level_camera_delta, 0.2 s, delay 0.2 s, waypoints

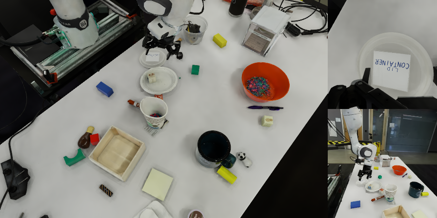R -36 743 655, -31 95 3, 95 31 -3, 88. Camera 764, -1 88 47, 100 1 0

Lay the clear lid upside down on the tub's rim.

R491500497498497503499
